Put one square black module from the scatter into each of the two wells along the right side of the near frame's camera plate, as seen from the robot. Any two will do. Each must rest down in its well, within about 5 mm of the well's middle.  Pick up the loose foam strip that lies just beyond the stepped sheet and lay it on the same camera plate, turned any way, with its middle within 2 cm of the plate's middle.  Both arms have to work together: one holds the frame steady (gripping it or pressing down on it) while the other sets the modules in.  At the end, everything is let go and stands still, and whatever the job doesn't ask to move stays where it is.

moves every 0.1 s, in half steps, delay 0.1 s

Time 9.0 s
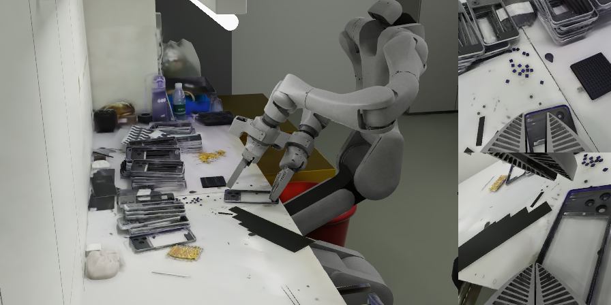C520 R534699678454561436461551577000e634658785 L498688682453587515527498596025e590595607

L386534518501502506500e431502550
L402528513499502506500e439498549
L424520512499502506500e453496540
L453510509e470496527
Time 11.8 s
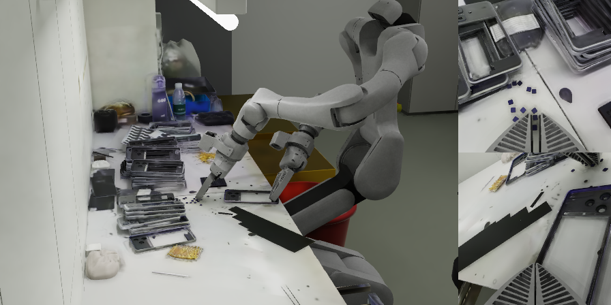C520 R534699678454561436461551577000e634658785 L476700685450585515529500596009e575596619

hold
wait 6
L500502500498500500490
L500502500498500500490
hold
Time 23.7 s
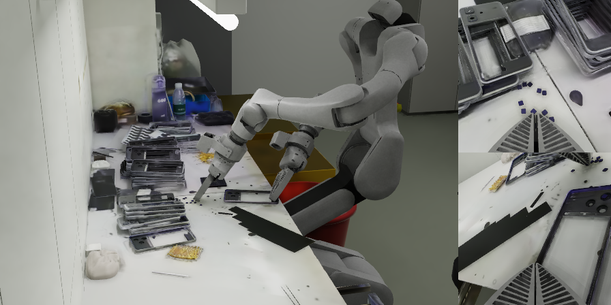C520 R534699678454561436461551577000e634658785 L474700681449585514526500597001e575596619

hold
L500488500
L502476500500500498499
L507470504
L509470504
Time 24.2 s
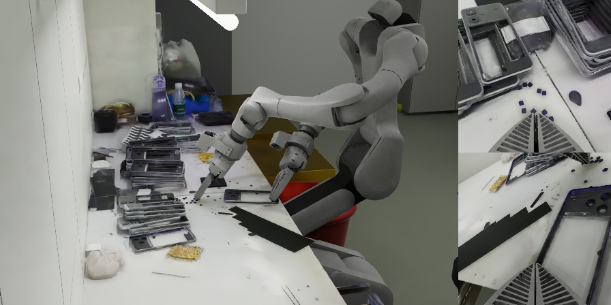C520 R534699678454561436461551577000e634658785 L475698681450585514526500597001e575595618

L513476505
L513478505
L509486504
L504492501
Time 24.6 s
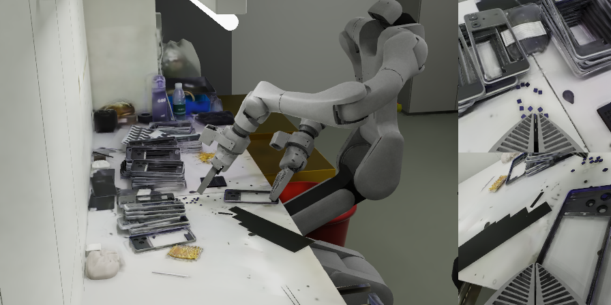C520 R534699678454561436461551577000e634658785 L477694682450585514526500597001e576594617

L502496500
L502496500
L502496500
L500496500
L500496500
hold
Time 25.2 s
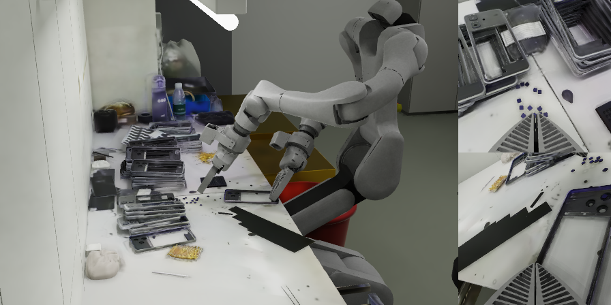C520 R534699678454561436461551577000e634658785 L477693682450585514526500597001e577594617

hold
hold
L511500506500502500499e505502497
L542502523500512502499e520504483
L584508541499522504499e539508469
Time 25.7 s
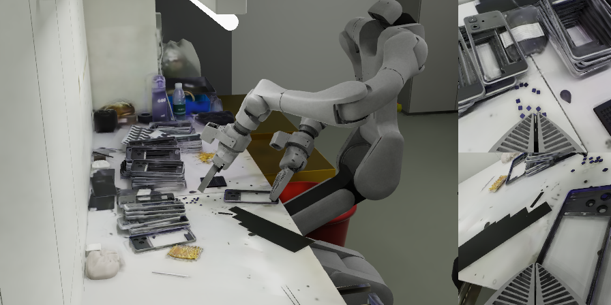C520 R534699678454561436461551577000e634658785 L478693683450585514526500596001e577593616

L607510547499528506499e550508463
L605506547501524504499e547506466
L575502533502516502499e533504478
L532502512500506500499e516504491
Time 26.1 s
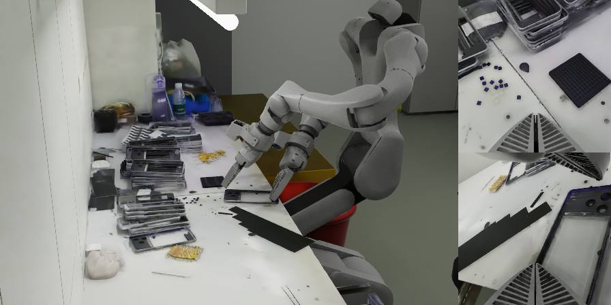C520 R534699678454561436461551577000e634658785 L498693693450584523544502590001e586594610

L507502504
L504504501
L504506503
L504504503
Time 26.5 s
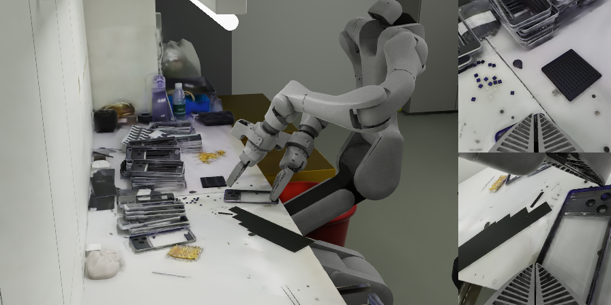C520 R534699678454561436461551577000e634658785 L500693694450584523545502589001e587595609

L504504501
L504504501
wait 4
L508508500
L514514501500500498499
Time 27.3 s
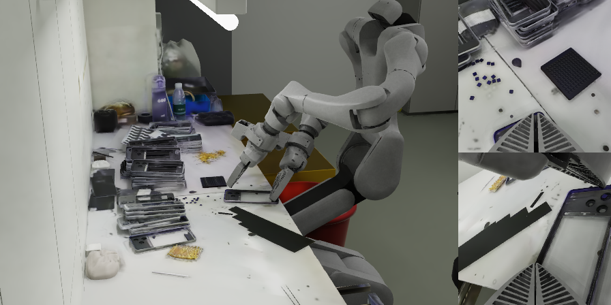C520 R534699678454561436461551577000e634658785 L500693694451584523545501589001e587595609

L515516499
L508512500500500498499
L506510499
L502506498
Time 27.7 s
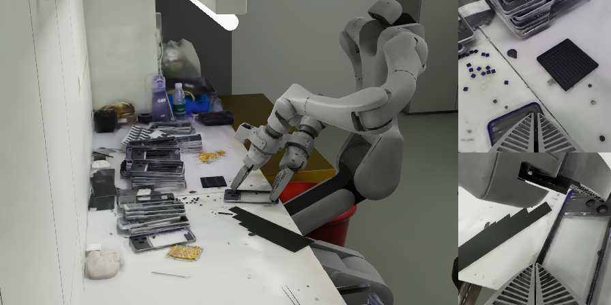C520 R534699678454561436461551577000e634658785 L504696694452585524546501589001e588596609

L504506499
L504506499500500498499
L504506501
L504506501
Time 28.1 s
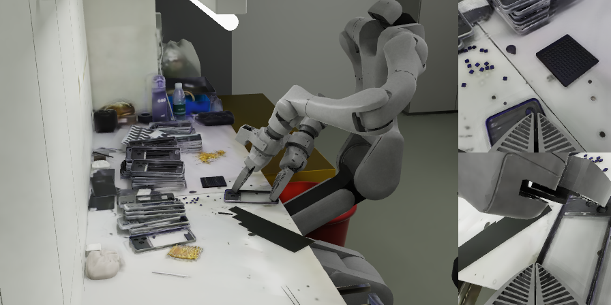C520 R534699678454561436461551577000e634658785 L505697693453585524546500589001e588596608

L506506501
L504504501
hold
hold
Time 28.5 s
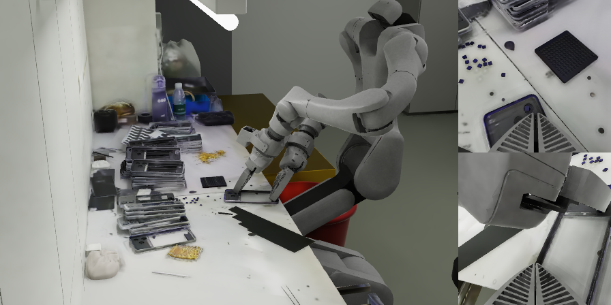C520 R534699678454561436461551577000e634658785 L506699694454585524546500589001e588597608

L496500501
hold
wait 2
L498500500500500500514
L500500500500500498505
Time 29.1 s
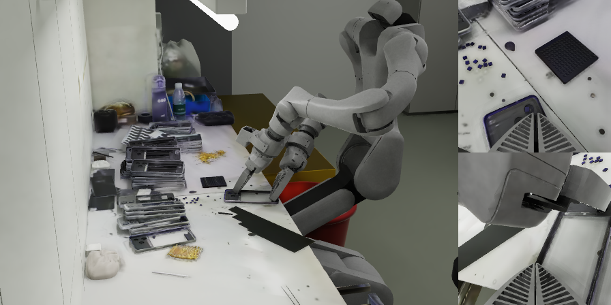C520 R534699678454561436461551577000e634658785 L506699694454585524546500589002e588597608

hold
hold
L502498502500500500506
L502498502500500500506
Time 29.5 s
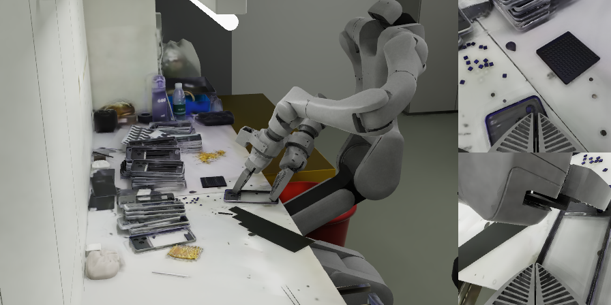C520 R534699678454561436461551577000e634658785 L505699693454585524545500589003e588597609

hold
hold
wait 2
L500496500
L500492500
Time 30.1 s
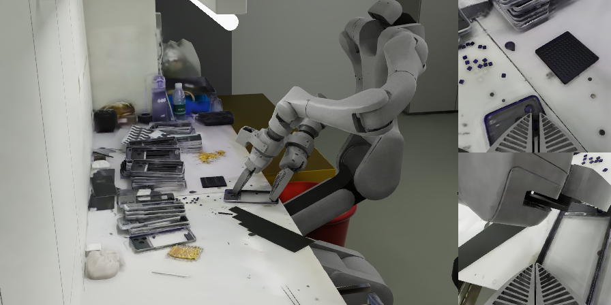C520 R534699678454561436461551577000e634658785 L506699694454585524545500589006e588597609

L498484498
L497478493
L496476487498500500530
L495478485498500500529
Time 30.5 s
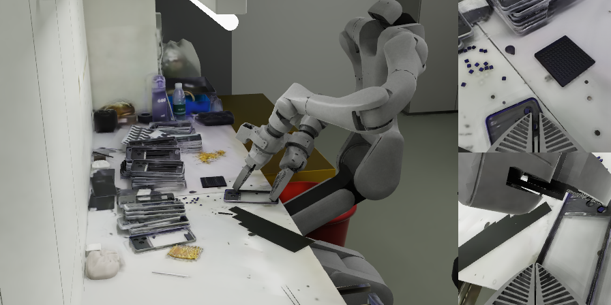C520 R534699678454561436461551577000e634658785 L506695694454586524545499589013e588595608

L493480482500500502515
L495482483
L498490487
L499496494
